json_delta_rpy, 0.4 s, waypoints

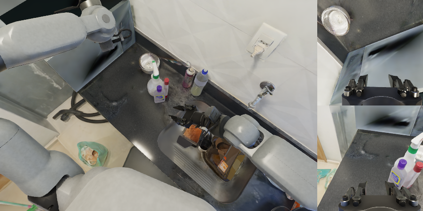R 383 11 221, 17 74 -65, 98 -17 6, 42. L 558 396 335, 44 38 -81, -70 72 -4, 48. Camera 123 -26 935, 34 14 -93, 37 -93 0

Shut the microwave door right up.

{"done": true}
